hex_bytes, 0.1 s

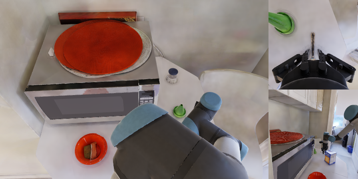R 289 885 424, 1 100 1, 90 0 -43, 33. Camera 912, 0 78 62, 100 1 0

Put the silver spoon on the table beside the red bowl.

7FF8007FA8008008009C4
